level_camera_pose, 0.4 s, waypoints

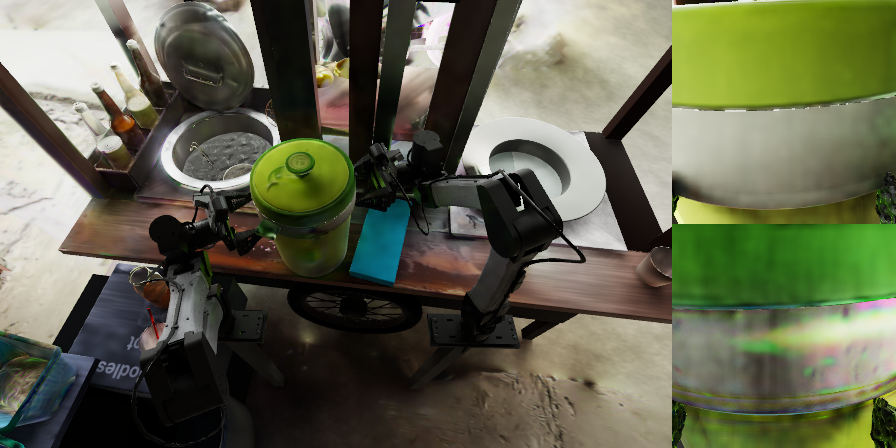R 23 626 512, -96 2 -27, -27 6 96, 91. L -190 617 440, 91 -3 41, 41 7 -91, 94. Camera 855, -2 83 55, 100 3 0
R506656378404502473473506596091 L453654360591497541541507409094

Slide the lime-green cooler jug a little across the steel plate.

R505656378404502473473506596090 L453654359
